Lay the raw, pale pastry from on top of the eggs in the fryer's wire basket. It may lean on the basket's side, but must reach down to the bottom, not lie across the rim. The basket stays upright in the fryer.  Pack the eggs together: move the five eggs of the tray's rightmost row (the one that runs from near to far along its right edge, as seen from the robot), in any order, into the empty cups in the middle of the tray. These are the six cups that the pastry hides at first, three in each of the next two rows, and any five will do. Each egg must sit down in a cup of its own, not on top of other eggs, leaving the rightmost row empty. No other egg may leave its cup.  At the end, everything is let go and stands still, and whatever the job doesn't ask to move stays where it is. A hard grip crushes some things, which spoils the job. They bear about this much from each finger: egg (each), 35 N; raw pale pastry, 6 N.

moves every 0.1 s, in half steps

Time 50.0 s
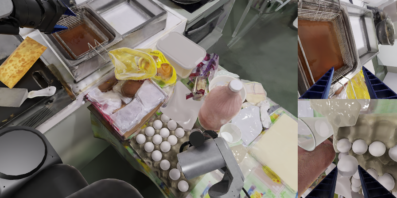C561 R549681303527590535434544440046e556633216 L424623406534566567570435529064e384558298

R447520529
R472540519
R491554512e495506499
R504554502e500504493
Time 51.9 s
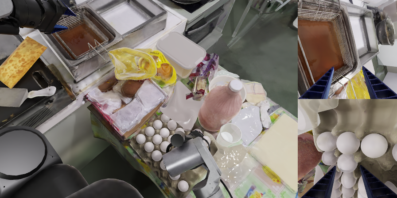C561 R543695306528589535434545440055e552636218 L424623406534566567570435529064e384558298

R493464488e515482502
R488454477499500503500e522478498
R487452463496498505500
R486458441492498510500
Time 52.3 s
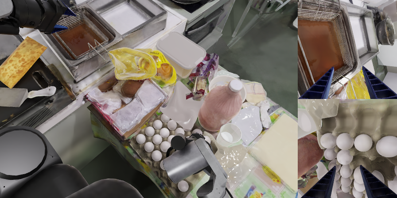C561 R541686299525591533432540438055e556633216 L424623406534566567570435529064e384558298

R484466423488500514500
R485476413487500517500
R486480415487500517500e538480459
R488492417486500515500e539476456
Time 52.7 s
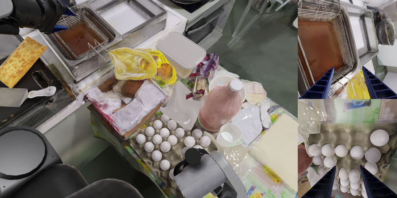C561 R537682281513597522428525435055e562631208 L424623406534566567570435529064e384558298

R491496422487498513500
R487506419488500514500
R487510419488502514500
R488510437488500512500e528474458
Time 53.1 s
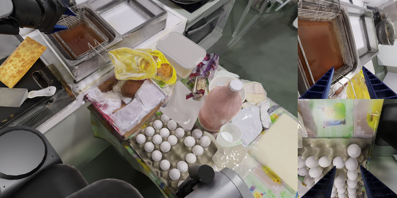C561 R534683265502599513426510433055e566630199 L424623406534566567570435529064e384558298

R492506456493500509500e531462470
R501502478
R499502491
hold
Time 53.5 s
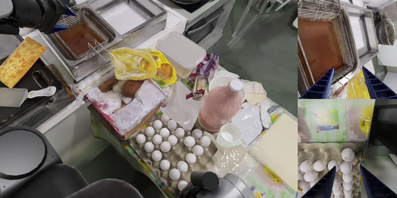C561 R534683262500599511426507433055e569626196 L424623406534566567570435529064e384558298

hold
R498518501
R495534503
R495542503
R495542503e503496501
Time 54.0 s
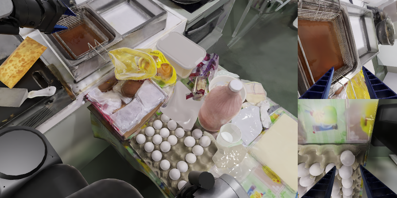C561 R533690262499599512426507433055e568628195 L424623406534566567570435529064e384558298

R497538502e505492501
R504532502
R504528502
R498528501
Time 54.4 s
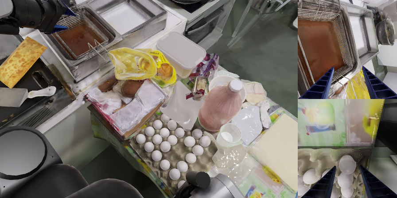C561 R533696263500599511426508433055e568628195 L424623406534566567570435529064e384558298

R498518501500500500475
R497508499500500500475
R500502500500500500486
R499502498498498501492
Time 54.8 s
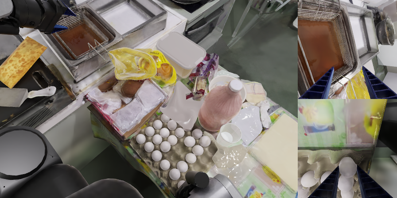C561 R533698263500599512426508433039e567629195 L424623406534566567570435529064e384558298

R499502498498498501492
R499502498500500500492
hold
hold
